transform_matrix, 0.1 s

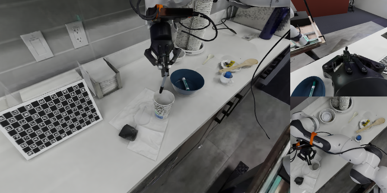R 532 297 253, -68 42 -59, 49 87 6, 9. Camera 268 600 567, 52 -42 -74, -63 -78 0
matrix: -0.542 0.488 -0.684 0.532 0.250 0.871 0.423 0.297 0.802 0.058 -0.594 0.253; gripper: 0.009

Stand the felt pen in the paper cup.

matrix: -0.488 0.497 -0.717 0.526 0.280 0.868 0.410 0.303 0.826 -0.001 -0.563 0.258; gripper: 0.000
